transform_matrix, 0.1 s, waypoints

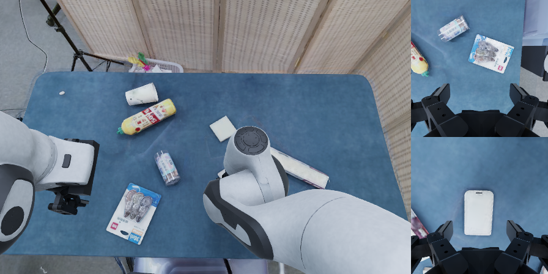R 431 -93 76, 0 0 -100, -63 77 0, 77. L 339 256 321, 4 -3 -100, -100 -4 -4, 85. Camera 242 -17 877, 37 3 -93, 8 -100 0
right matrix: -0.775 -0.633 -0.002 0.431 -0.633 0.774 0.003 -0.093 0.000 0.004 -1.000 0.076; gripper: 0.077
left matrix: 0.044 -0.998 0.039 0.339 -0.999 -0.045 -0.028 0.256 0.029 -0.038 -0.999 0.321; gripper: 0.085

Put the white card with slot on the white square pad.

right matrix: -0.789 -0.614 -0.002 0.439 -0.614 0.789 0.002 -0.085 0.000 0.003 -1.000 0.060
